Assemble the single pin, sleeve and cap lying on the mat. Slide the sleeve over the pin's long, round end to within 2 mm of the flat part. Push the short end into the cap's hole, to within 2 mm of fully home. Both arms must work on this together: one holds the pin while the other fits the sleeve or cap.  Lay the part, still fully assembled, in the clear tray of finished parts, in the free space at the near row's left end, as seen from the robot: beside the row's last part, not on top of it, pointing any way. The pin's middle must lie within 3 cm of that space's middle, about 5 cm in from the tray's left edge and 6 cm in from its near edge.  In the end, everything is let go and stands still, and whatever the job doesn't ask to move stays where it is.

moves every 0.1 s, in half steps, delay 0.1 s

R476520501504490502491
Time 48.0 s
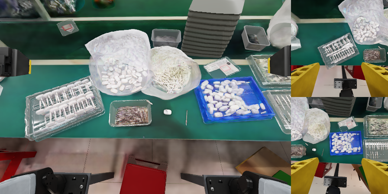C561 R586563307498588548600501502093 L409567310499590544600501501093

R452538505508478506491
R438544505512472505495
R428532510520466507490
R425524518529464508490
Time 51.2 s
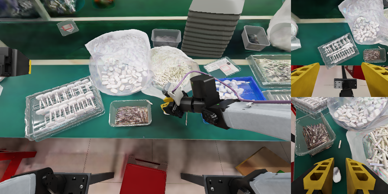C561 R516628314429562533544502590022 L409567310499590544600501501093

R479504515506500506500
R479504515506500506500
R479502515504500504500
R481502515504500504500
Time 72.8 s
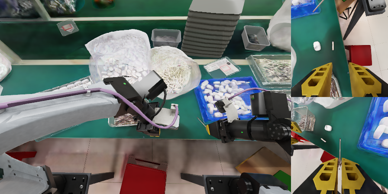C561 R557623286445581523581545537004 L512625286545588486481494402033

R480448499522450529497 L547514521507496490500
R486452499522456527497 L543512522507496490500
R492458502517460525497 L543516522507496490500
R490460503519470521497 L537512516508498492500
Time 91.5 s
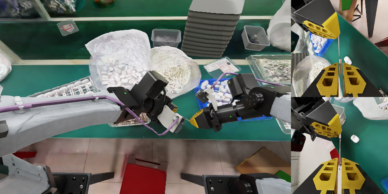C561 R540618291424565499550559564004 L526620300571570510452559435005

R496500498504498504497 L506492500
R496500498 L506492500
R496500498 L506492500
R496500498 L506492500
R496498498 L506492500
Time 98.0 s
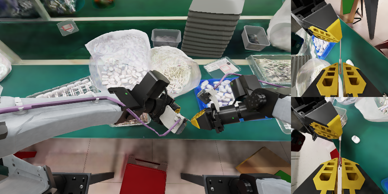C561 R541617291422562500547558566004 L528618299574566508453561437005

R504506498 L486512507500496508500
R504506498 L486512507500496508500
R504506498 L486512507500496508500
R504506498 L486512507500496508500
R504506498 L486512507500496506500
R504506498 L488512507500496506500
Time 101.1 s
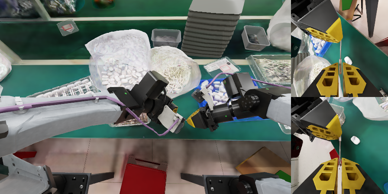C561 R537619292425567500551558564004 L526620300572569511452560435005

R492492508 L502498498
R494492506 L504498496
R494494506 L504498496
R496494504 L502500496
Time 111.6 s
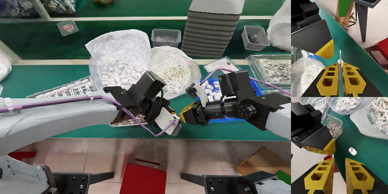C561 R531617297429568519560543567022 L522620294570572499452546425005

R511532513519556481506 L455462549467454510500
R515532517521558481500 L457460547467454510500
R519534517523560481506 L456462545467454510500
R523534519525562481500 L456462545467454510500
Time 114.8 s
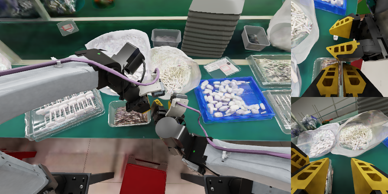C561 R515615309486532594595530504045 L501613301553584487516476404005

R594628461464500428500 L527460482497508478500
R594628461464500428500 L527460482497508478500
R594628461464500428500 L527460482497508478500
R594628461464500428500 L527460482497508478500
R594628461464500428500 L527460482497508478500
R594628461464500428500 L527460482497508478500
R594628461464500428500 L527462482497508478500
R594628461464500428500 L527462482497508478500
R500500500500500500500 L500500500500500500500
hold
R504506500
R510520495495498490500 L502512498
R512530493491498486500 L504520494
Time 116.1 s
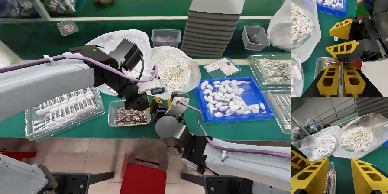C561 R514612310486528595594535503045 L501609302554583489516477404005

R512532493491496484500 L504522494
R512532493491496484500 L504524494
R516520493491496484500 L504524494
R520508493491496484500 L504524494
R528496492491496484500 L504524494
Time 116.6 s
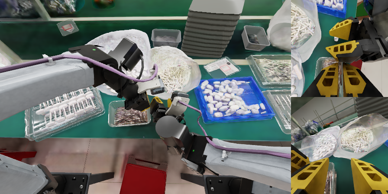C561 R515610310487528595593536503045 L501608302556582489515477404005

R533490490491496482500 L504528494
R551502489489494479500 L500538496496500508500
R563514486487496475500 L494548498497500512500
R557520487489496477500 L486552505499496516500
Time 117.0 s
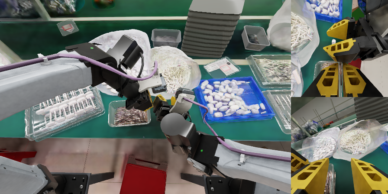C561 R519606310487529595594534503045 L505605299561578485509474404005

R555534481487496475500 L475556515501492520500
R557546479486498471500 L467558522501490522500
R563552478484500469500 L465556522501488522500
R565552480486502467500 L467546522503490522500
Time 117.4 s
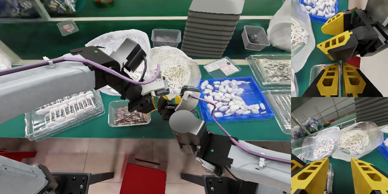C561 R521606309484532593595532505045 L505608298560578483508472404005

R563552480486502469500 L473530522505492518500
R561552481486502469500 L479514521507492514500
R559550481486504471500 L485508515505494510500
R559548481488504471500 L490502507502498506500
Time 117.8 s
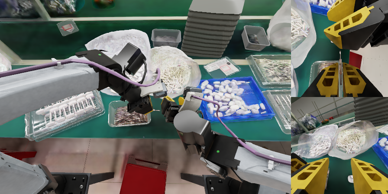C561 R524607309485535592596527505045 L503612300555582486513475404005

R557548481488504471500 L496500500
R555546483488504473500 L498498498
R549542483491504476500 L498496498
R547540483491504478500 L500496498
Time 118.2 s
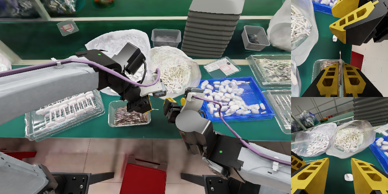C561 R526608309486537592597524505045 L502612301554583487514476404005

R545540483491504478500 L500496498
R543538486493504478500 L502496500
R545538485493506478500 L504494500
R537532488493506482500 L504494502
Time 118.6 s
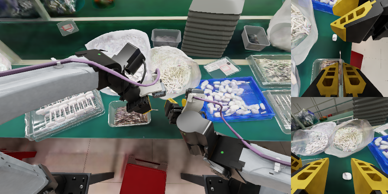C561 R529611307488540591598519505045 L502612300554583487514476404005

R526518493497504488500 L504496500
R516508497500504492500
R510502501
R506498502
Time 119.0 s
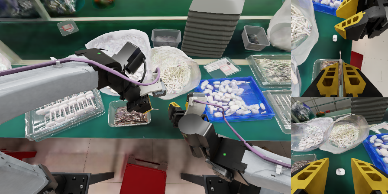C561 R531613306490542590599515504045 L502612301554583487514476404005

R502496502
hold
hold
hold
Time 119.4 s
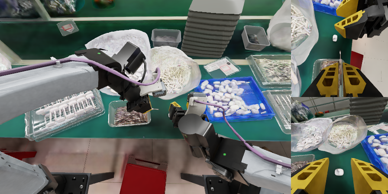C561 R532613306492542590599514503045 L502612301554583487514476404005

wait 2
R492518494496500494500 L498494494493494490500
R485540489493500486500 L495488490487486479500
R479558485489502481500 L491486488480480471500
R475562483487502479500 L494474492482476467500
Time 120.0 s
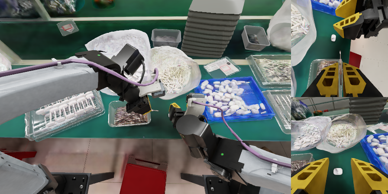C561 R532618305495545589600507502045 L500615298557580482517467407005

R479538491493502488500 L506456500494480468500
R482526499498504494500 L512448501498482466500
R486526501 L510452501496484468500
R482526503500502500500 L504458502494484470500
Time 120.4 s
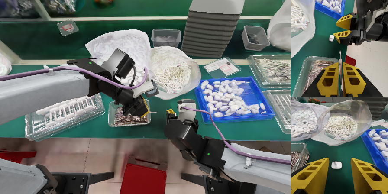C561 R531625303500549587600498502045 L500612297567572482521458412005

R480516503 L504462504499486474500
R478508507504500508500 L504462502501488476500
R476506507505500510500 L506462502501488476500
R478510509504500508500 L504462504501488476500
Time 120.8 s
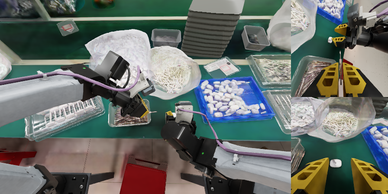C561 R530628303501550586600496502045 L500611297574565483523452415005

R478512509502500508500 L502464504501488478500
R478514509502500508500 L502464502501488478500
R480508507504500508500 L502464504503490480500
R480502507505500510500 L502466504505492484500
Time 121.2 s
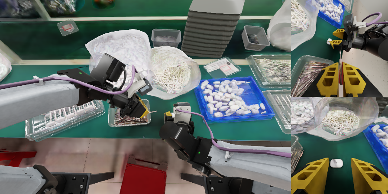C561 R529631304501551586600496502045 L500610296578560484524447418005

R482496507505500510500 L502468506507494488500
R484496505502500508500 L502472506507496490500
R486498505502500506500 L500474504507498490500
R486500505502500506500 L500474504507498490500
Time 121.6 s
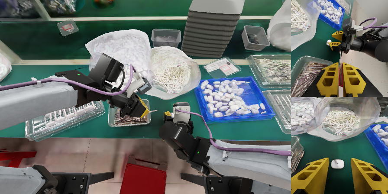C561 R529631304500550587600497502045 L500609297580558485524447419005

R488500505502500506500 L500478502508498492500
R490498503 L502484502506498496500
R492496502 L502494502
R494496500
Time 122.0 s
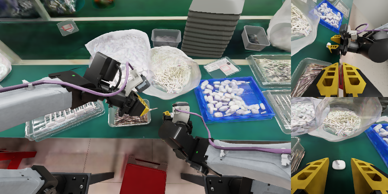C561 R528631305499549587600500501045 L500605297582556488523448417005

hold
L500504500
L500504500
L500504500
L500504500
L500504500
L498504500
L498504500
R502514498 L498504500
R502522498498498496500 L500504500
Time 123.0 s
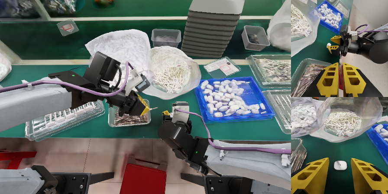C561 R527631305499549587600500501045 L500605297582556488523448417005

R502526498
R502524498 L498504500
R502520498 L498504500
R502522498
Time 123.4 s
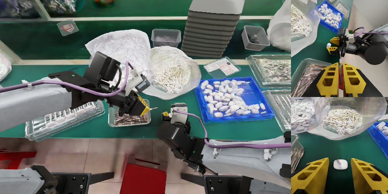C561 R527634305499549587600499501045 L500605297582556488523448417005

R504520496
R506522496
R508518496
R508516494
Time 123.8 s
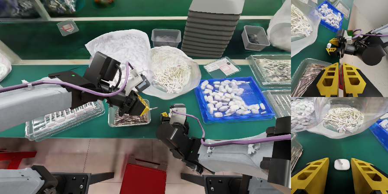C561 R526636305499549587600499502045 L500606297582556488523449417005

R510514493
R512512491
R512512491
R514512491
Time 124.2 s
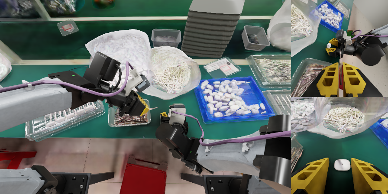C561 R526636306498548587600500502045 L500606297582556488523449417005

R514512491
R512510493
R506506496
R502504498
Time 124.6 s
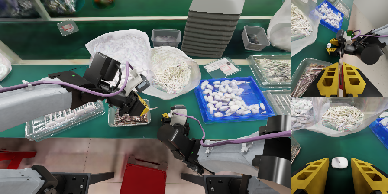C561 R527637305499549587600499502045 L500606297582556488523449417005

hold
hold
hold
hold
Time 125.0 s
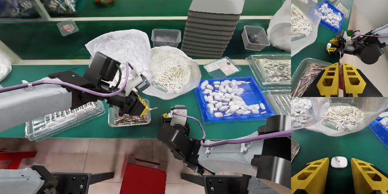C561 R527638305499549587600499502044 L500606297582556488523449417005

R500502500500500500493
R500502500500500500493
R500502500500500500486
R500502500500500500486
R502502498500500498486
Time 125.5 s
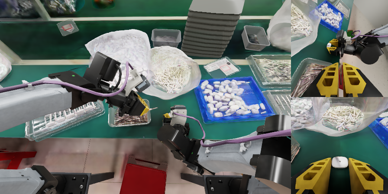C561 R527638305499549587600499502034 L500606297582556488523449417005

R502500498500500500486
R502502498500500498493
R502502498500500498493
R502502500498500498493
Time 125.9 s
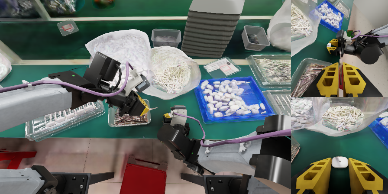C561 R527638305499549587600499502034 L500606297582556488523449417005

R502502500
R500500500
hold
R502472500 L500500500494496496500
R500440500 L500500502488490495500
R498438500 L502498502488490495500
R492438502507492490490 L508488508487488489500
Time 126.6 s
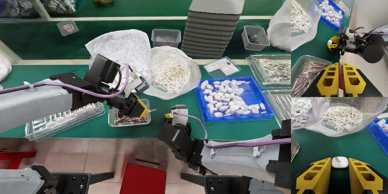C561 R528633304499549587600498502034 L499608296581557487527444422005

R492454502510484471490 L511480511487486485500
R494456502514480459490 L511478511485484483500
R496448504520478457490 L511474511485482481500
R500444506522478457490 L511468513485482481500
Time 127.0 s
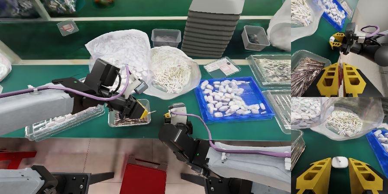C561 R527629303498548588597481512034 L499610295583555488532435431005

R500446506523478455490 L511464513487482479500
R498442506526478456490 L513458515487482477500
R494438506528478460490 L511458515487482477500
R494434506528478462490 L511458515489482477500
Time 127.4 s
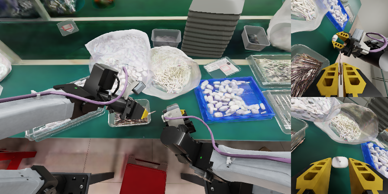C561 R528627303498543590586455524034 L499611295586551490537426443005

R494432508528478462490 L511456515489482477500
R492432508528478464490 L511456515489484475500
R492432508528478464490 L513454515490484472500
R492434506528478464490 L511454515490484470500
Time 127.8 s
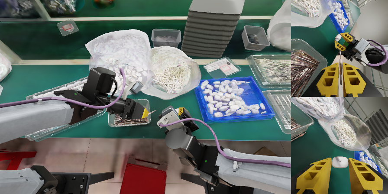C561 R528622302495537593568434530034 L500612296589546493538419456005

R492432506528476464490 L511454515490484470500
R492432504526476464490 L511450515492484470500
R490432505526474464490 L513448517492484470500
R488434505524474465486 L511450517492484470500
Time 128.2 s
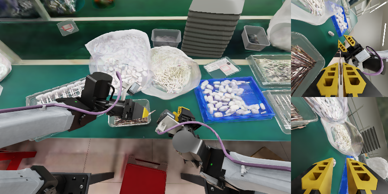C561 R529617302491531595546417531023 L500612296592539497536412470005

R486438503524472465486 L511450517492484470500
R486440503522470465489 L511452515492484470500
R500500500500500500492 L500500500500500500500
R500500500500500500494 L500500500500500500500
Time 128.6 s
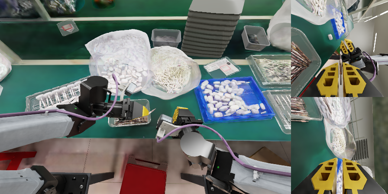C561 R528613301486527595524408530000 L500611296595532501532407481005

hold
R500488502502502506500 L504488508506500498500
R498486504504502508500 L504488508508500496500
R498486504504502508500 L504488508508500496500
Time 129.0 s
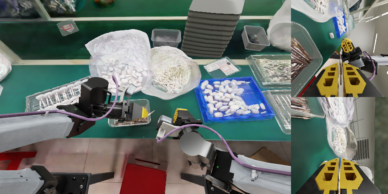C561 R528616301487530595523408532000 L499612295594534499533407483005

R502486506499508522507 L504484508508500496500
R505488510494514536507 L505482510510500493500
R507490512491520549508 L505480510510500491500
R505488514487524557505 L505478512511498489500
R503482516487526561506 L505474512511498487500
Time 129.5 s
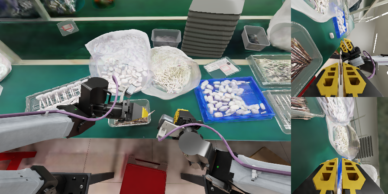C561 R530618301489533594535413535006 L500612295594533500533407482005

R501476520488526565505 L503476512511498487500
R499478518488526565507 L503474514511498487500
R499482518488526565500 L503474514511498487500
R497484516486524565506 L501474514509498487500
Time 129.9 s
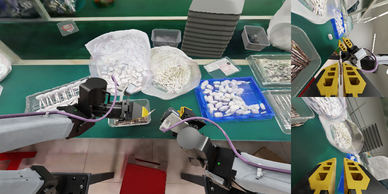C561 R532618303493538592559427534014 L500610296595531501530407481005

R497484516486524567500 L501476512509498487500
R495482516486524567506 L501476510509498487500
R493482516488524567505 L503476510509500487500
R493482516488524565506 L503476510511500487500
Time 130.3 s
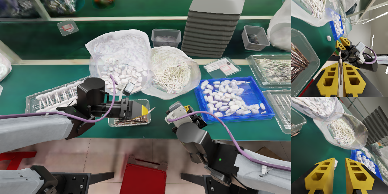C561 R534619304495543590579446531021 L500609296596528503528406480005

R495480518488524565500 L501476512511500487500
R493478518488524567506 L501478510509498487500
R493478518488524567505 L501478510509498487500
R491480517488524567507 L501480510509500487500
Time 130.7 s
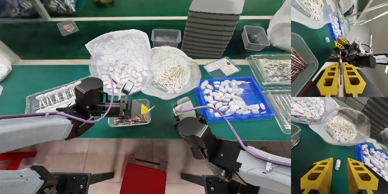C561 R535621305494549587592469523029 L500607297597525504525406479005

R493482516488524565500 L501480510509500487500
R493490516491518555500 L501480510509500487500
R495496516496512542500 L500480508509500487500
R493494514500506530500 L500482508509500489500
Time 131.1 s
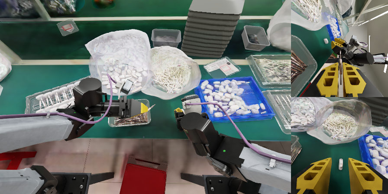C561 R537623306493553584599491514033 L500606298597522505523405477005

R493498512501504524500 L500482508507500490500
R495504510503502518500 L500484508508500492500
R497506510503502516500 L500486508508500492500
R497506510505502514500 L500486506508500492500
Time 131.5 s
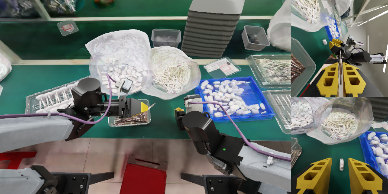C561 R537625306492555583599494513033 L500605298598520506521405477005

R495500512505502516500 L500488506508500492500
R495498512507502514500 L498488506508500494500
R495492512507502514500 L500488506508500494500
R493488512507502514500 L500490504506500494500
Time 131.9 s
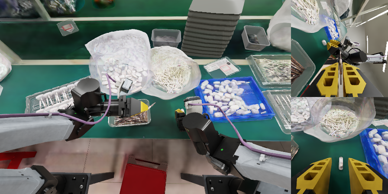C561 R538627306492555583599495513033 L500604299598518507519405475005

R493486512507502514500 L500492502
R493486510505502514500 L500496500
R495488510505502512500
R495488510505502512500
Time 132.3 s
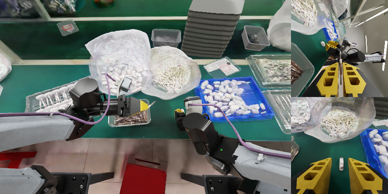C561 R538627307491554584599496513033 L500603299599516507517405473005

R494490508503500510500
R496494504502500508500
R498496502
R498498500
